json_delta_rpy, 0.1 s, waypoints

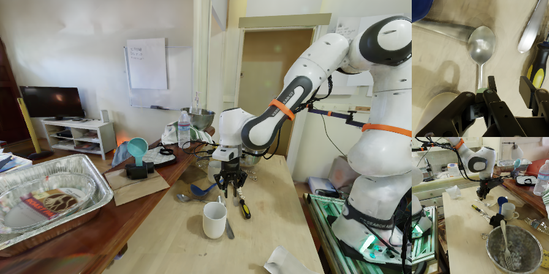R 467 33 80, -10 12 -99, -89 -45 4, 35. Camera 419 598 529, 26 -90 -34, -96 -29 4

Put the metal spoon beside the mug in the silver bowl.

{"arm": {"position": {"x": 21.3, "y": 22.3, "z": -11.3}, "rotation": {"roll": 1.9, "pitch": -1.6, "yaw": -1.4}}}
